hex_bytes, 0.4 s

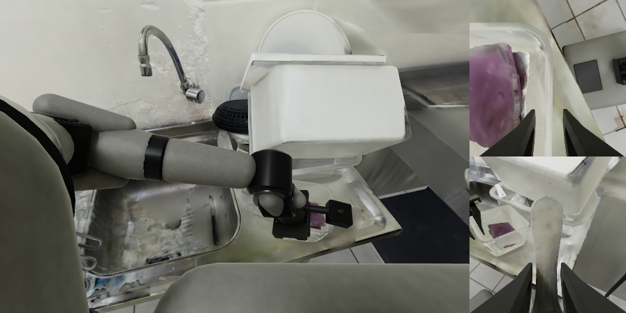R 424 334 203, -61 32 73, 77 0 64, 25. L 144 496 239, 35 94 1, -22 9 -97, 24. Base. Camera 577, 0 73 69, 100 0 0

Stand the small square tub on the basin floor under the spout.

800800800800800800FFF81F7F080381080181EFFF800800800
